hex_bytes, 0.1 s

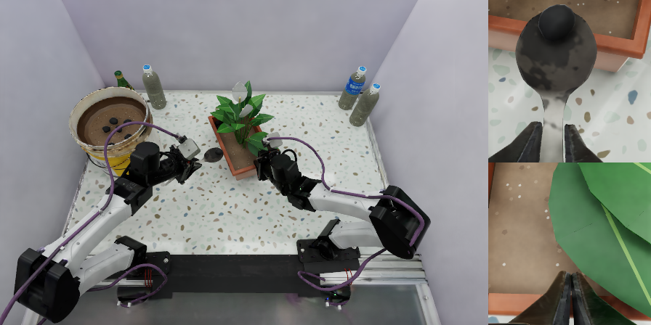R 62 830 496, -45 34 83, 89 13 43, 0. L -124 768 449, 71 35 60, 61 12 -79, 11. Camera 951, 2 86 51, 100 -2 0

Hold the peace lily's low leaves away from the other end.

800800800800800800FFF7E880886C7DF7AF88AFFB
